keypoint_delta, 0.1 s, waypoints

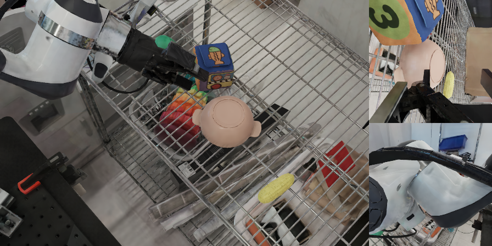R 25 733 451, 85 47 -22, 42 -87 -23, 69. Camera 852, 0 90 44, 100 0 0

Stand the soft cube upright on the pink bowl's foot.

R522470505452537534480563486
